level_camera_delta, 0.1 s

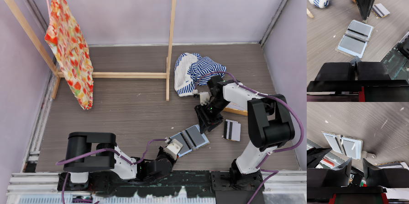R 199 919 385, -34 93 -13, 84 37 40, 37. L 68 940 284, 63 42 66, 74 -5 -67, 0. Camera 960, -2 87 50, 100 3 0

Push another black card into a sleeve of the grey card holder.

R490507487494499506499 L491512497498502507500
